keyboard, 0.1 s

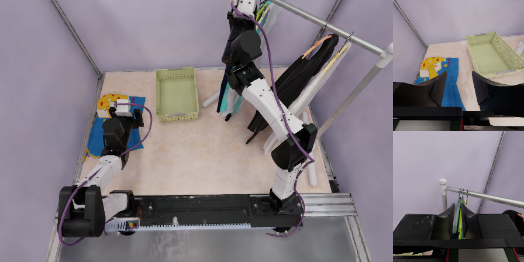R 155 412 646, 33 -37 87, 93 -6 -37, 18. L -302 767 514, 4 12 99, 100 6 -5, 67. Camera 937, -3 88 47, 100 3 0

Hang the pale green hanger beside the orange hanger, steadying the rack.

R> d1 f1 w6 L> d7 r6 w5 e4 x1
